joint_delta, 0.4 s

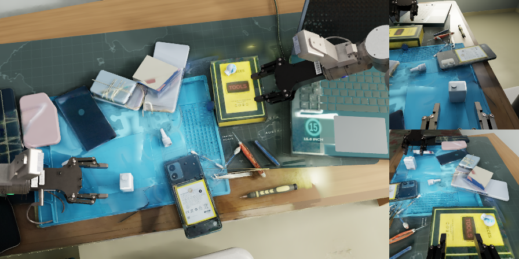R joints 61 56 -76 -53 52 -16 76, 490 -267 76, 13 85 -51, 99 -15 0, 44. L joints -41 49 62 -75 -41 -14 -72, 380 99 47, -18 -91 -36, -98 19 0, 55. Camera 136 -36 969, 31 -8 -95, -25 -97 0

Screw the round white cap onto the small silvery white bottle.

R586471464474375575489499 L500500500500500500500499
